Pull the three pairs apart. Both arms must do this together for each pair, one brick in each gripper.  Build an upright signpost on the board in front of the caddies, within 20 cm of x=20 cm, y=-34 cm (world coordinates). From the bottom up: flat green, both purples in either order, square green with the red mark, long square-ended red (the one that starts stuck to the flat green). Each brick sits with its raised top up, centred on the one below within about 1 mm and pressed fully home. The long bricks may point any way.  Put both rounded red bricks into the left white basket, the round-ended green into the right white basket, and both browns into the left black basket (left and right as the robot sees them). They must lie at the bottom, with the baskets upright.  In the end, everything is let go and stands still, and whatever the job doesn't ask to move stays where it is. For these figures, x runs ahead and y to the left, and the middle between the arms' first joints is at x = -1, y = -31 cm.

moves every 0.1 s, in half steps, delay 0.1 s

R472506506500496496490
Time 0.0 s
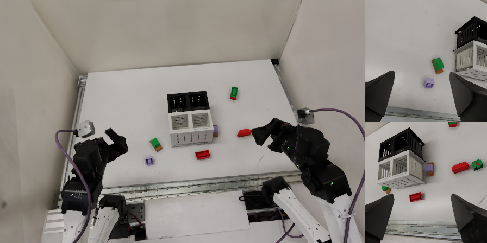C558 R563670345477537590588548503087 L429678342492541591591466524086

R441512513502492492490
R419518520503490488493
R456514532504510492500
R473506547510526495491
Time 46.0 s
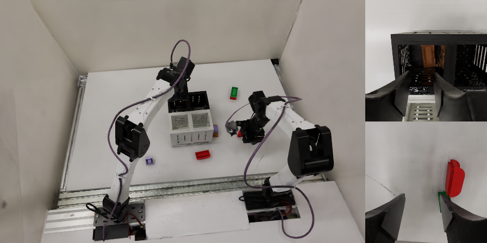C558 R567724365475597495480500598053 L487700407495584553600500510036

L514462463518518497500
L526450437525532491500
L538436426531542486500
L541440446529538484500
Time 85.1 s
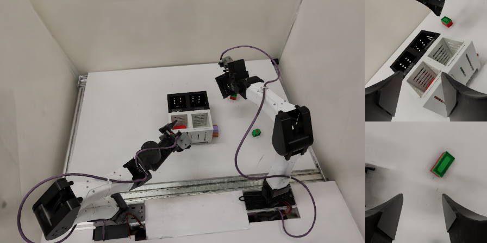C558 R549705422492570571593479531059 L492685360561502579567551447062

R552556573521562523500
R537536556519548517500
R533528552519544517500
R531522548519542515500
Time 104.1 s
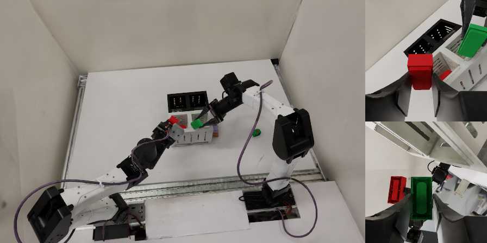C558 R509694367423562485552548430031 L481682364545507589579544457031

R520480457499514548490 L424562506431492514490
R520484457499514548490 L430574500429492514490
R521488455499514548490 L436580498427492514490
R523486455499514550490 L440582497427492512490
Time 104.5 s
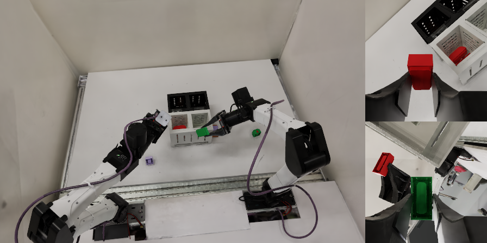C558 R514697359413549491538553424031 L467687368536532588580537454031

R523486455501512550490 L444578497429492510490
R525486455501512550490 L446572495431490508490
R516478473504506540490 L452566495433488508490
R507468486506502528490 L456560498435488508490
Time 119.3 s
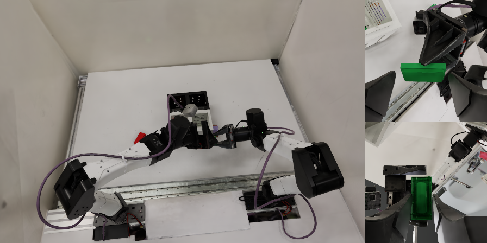C558 R519696350402522499514560421031 L517692350570550551570439464084

L504500500
hold
hold
hold
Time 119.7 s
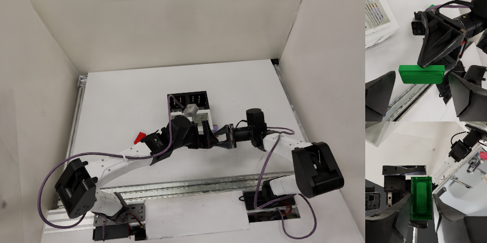C558 R519696350402522499514560421031 L518692350571550551570438463084

hold
L498502500498500500468
L498502500500500500468
L500502500500500500476
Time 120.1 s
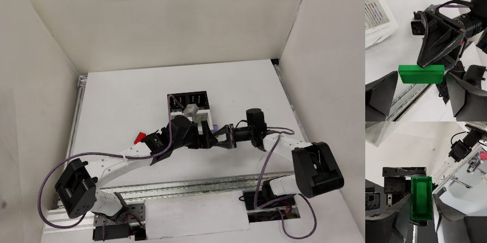C558 R519696350402522499514560421031 L518692350571550550569438463069

L500502498500502500490
L500502500500500500490
L500502500500500500490
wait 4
R500500502500500500517
R500500502500500500517
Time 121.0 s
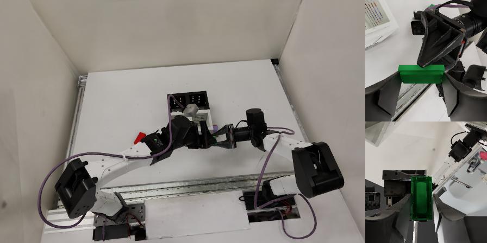C558 R519696350402522499514560421031 L518692350571550550569438463063

R500500500500500500515
hold
L496504500
L496504500
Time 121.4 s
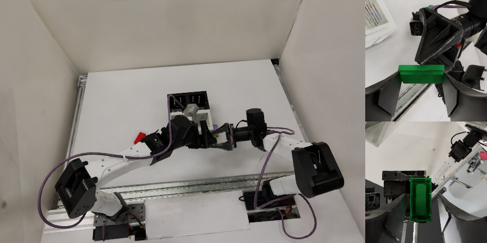C558 R519696350402522499514560421047 L518692350571549550569437463063

L496504500
L498504498
L498504498
R508498500 L486498491
R516496501 L477492487
R528494502 L467492480500504506490
R536488500 L461492474499510512490
R544490506498500492500 L463506474499522522490
R549498511495502484500 L465524480500532534490
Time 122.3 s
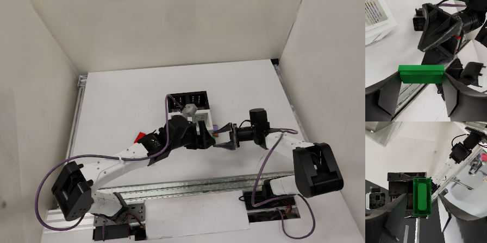C558 R523697352403524502513559420047 L516690348572550549569438462063

R551514517490506471500 L473530484502540540490
R553532519482508465500 L481528487506546542490
R549552519474512457506 L481536485504548544490
R547556521473514452506 L477542481503550546490
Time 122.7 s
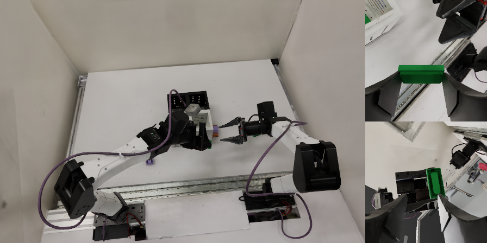C558 R531696358406534507515557419047 L513694347569561538571449452063

R543554522475514451506 L473542480503550546490
R540550528477514451500 L473538482503550546490
R538552532477516451500 L471536482503550546490
R536552532475518451500 L471536482501550546490
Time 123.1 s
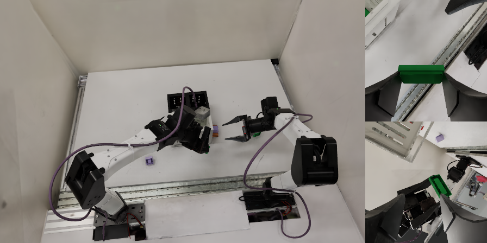C558 R536701362416553510519547414053 L512699346562574525568464437063

R532552534475520451500 L469538480501550546490
R528550536473522448500 L467538478499552546490
R522550537473524448506 L465538478499552546490
R516550535473524448506 L467536476501552548490
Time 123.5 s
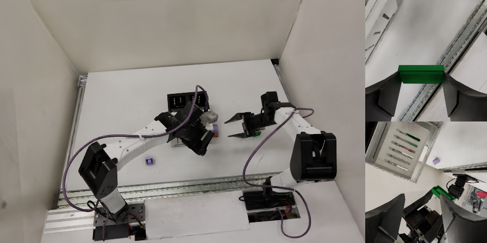C558 R540707368430570513521537410054 L510705347551585515560477424063

R512550535473526448506 L467534476501552548490
R512552535473528448500 L465532476501552548490
R508550535473528448500 L461532480501550550490
R506550534473528448500 L459532482501550550490
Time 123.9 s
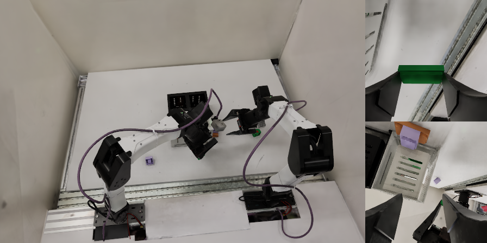C558 R540712374448585512520525405060 L509710345536593506545488412063

R502550534475530447500 L459536482501550550490
R500550532475530447500 L459538482501550550490
R499546526477528449500 L459552484501546548490
R499542522479526453500 L461558486502542544490
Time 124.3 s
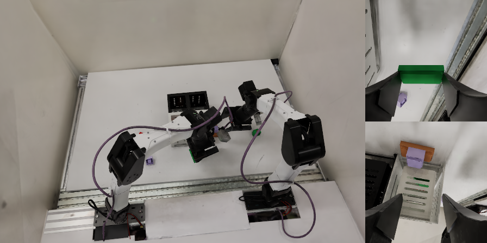C558 R537717380468594508516514402060 L506717344518598501528496404063

R503536516482524459500 L463558490500536538490
R510528507486520467500 L466542490500526528490
R510526503486518469500 L468536490499518522490
R510522501488516471500 L471534488497514518490
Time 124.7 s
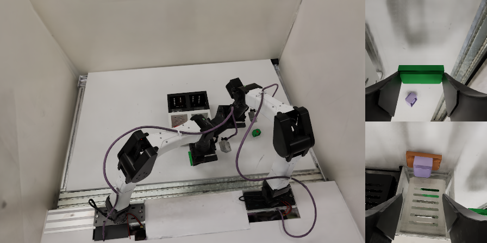C558 R534721383481598505509507401060 L505725344505600501515500401063

R506522502487514473500 L475536489497510516490
R504522498487512475500 L477538487495510514490
R508520496487510477500 L477536485495508514490
R508518496489510479500 L477532485495508512490
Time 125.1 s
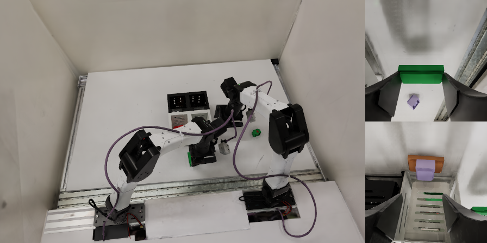C558 R533722385489599503505504400060 L504728344503600501513501401063

R508518496489508479500 L479530485497508512490
R506518494489508479500 L477530485495508514490
R508518494491506481500 L477526485495508514490
R510516493491506483500 L477520485495508514490
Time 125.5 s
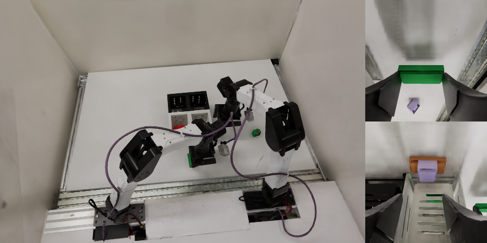C558 R532723386493600502503502400060 L504731344503600502512501401063

R515514491493504486500 L477516483495508512490
R515512491493504486500 L477512483495508512490
R513512491493504488500 L475510483495506512490
R513512491493504488500 L475508483495506514490
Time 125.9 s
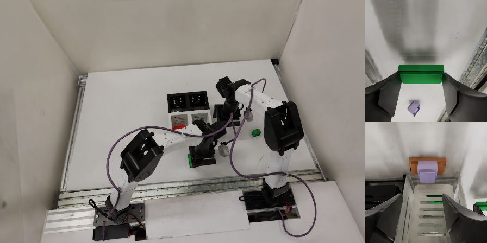C558 R532724386495600501502501400060 L504732344503600502512501401063

R510512493495502490500 L475508483495506514490
R508508492496502492500 L477508483495506512490
R504504496 L479506487495504510490
L482504491496502508490
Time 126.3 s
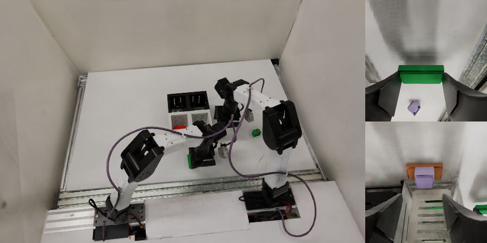C558 R533725385499600499501499400060 L503733343501600501510501400063

L490500495
hold
hold
hold
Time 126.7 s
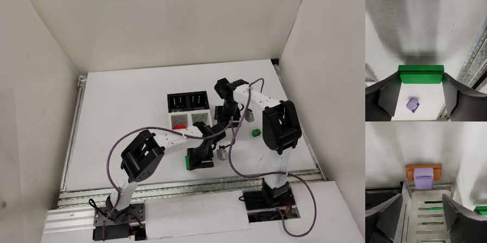C558 R534725385500600498500498400060 L501734342498600500509500400063

L504498502
L504498502
L504498502
L504498502
L504498502
L504498502
L504498502
L504504502
L504508502
L504514502
L506518502
L504520502
L504522502502500496490
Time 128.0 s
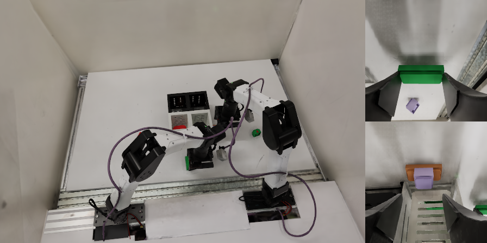C558 R534725385500600499500499400060 L501735342497600499509499400063

L502524500
L500526498
L500524500
L502524500
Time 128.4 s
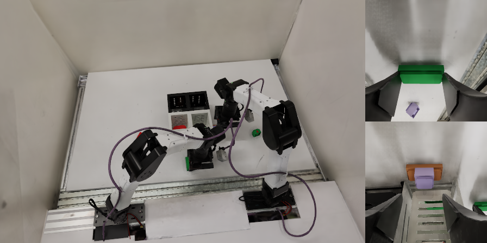C558 R534725385500600499500499400060 L501737342498600500509500400063

L500522498
L498518498
L498516498
L498516498
L498516498
L498516498
L498516498
L498516498
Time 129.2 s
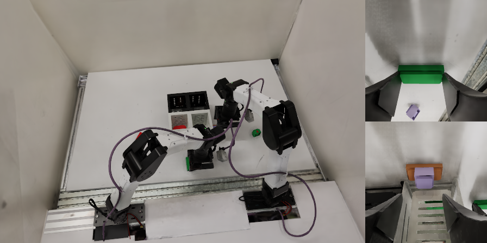C558 R534725385500600499500499400060 L502738342498600500508500400063

L498516498
L498516498
L498516498
L498516498
L498516498
R498508498 L500508500500500500517
R498514498 L500500500500500500517
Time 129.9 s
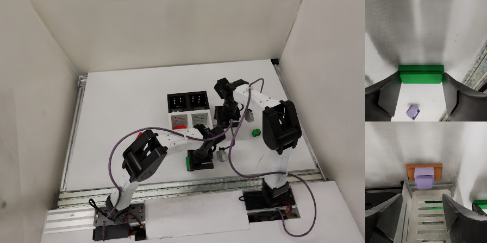C558 R534725385500600499500499400060 L502738342498600501508501400063

R496522496 L500500500500500500515
R496530494500498500500 L500494500
R499534490 L500476500
R501534488 L500462500
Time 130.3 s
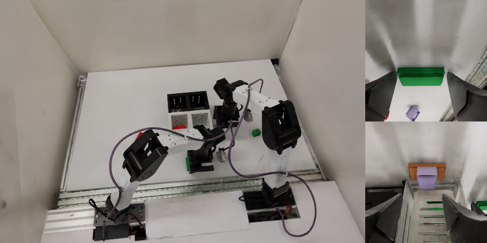C558 R533727386499600500501500400060 L502739342498600501508501400079

R501530490 L502450502
R503524490 L504448502
R503524490 L508442504
R505524488 L506444504
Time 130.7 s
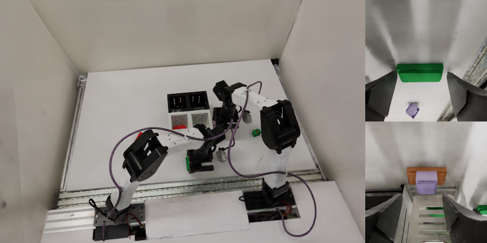C558 R532729386499600501501501400060 L501737342497600500508500400079

R505526488 L506442504
R505526486 L508442504504500494500
R505528488 L508442506504500494500
R505530488 L508440506504500492500
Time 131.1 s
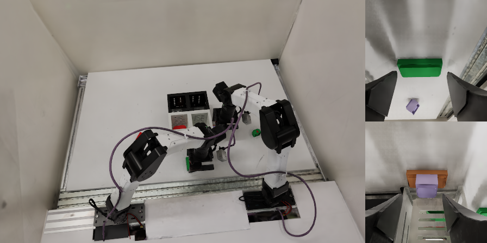C558 R532731386499600501501501400060 L501735342496600499508499400079

R505530488 L508440506504500492500
R505524486 L510444507504500492500
R505518488 L510446507506500492500
R505514488 L510450507506500492500
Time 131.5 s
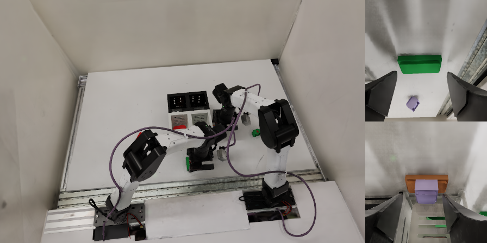C558 R532734386499600501501501400060 L501734342495600499508499400079

R505512488 L508452506506500492500
R505512486 L508454506506500492500
R505512486 L510454507507500490500
R505510486 L510456507506500492500
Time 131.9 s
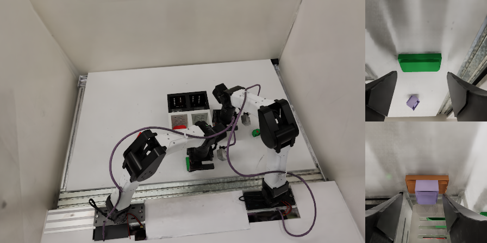C558 R532734386499600501501501400060 L501733342495600499508499400079

R502506492 L508466504504500494500
R502502496 L504484502
L498502498
L494510496
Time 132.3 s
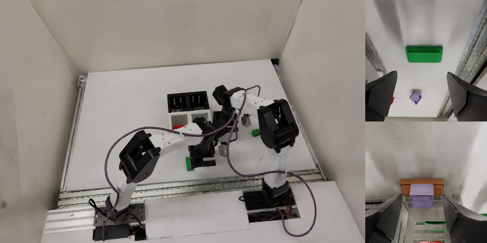C558 R533735384500600499502499400060 L503726343500600502508502400079

L496512496
L498510498
L498510498
L498510498
L498510498
L498510498
L498510498
L498510498
R500500500500500500460 L498510498
R500500500500500500460 L498510498
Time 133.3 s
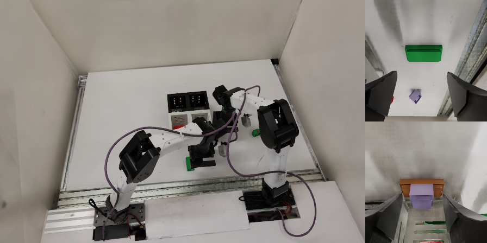C558 R533735384500600499502499400056 L502726343499600502508502400079

R500500500500500500470 L496508498
R500500500500500500490 L496508498
R500500500500500500490 L498504498
R500500500500500500490
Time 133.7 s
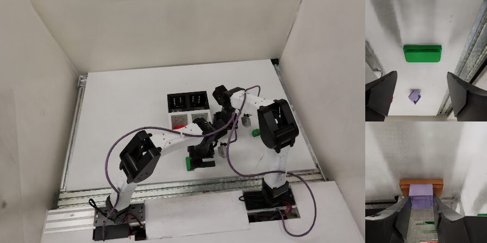C558 R533735384500600499502499400031 L502727343498600501508501400079

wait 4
R504478500 L498460496496486494500
R508458500 L496422492493474488500
R522444499508496498490 L497404488489460481500
R534432502516490499490 L501388488487450475500
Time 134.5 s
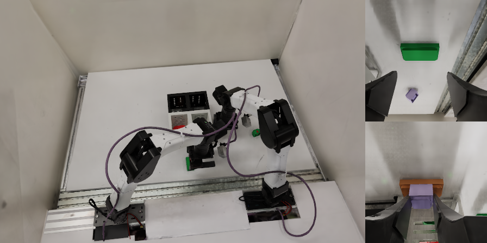C558 R533735384500600498502498400031 L501726341497600499512499401079

R550424503530480500490 L495392490486444471494
R566422500538474496490 L493400490486440471494
R572430500544470494490 L495412488484440471493
R566432506548466493490 L499420488484440471500
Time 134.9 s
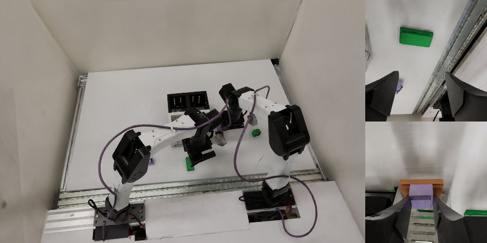C558 R539727381499600506508506401031 L500716341506600493535492407073

R555436511550464493490 L499426490484442471500
R549438513551464491490 L498428494484442471500
R539438514551464491490 L494430496484442471500
R533436514553464491490 L492434494484442471500
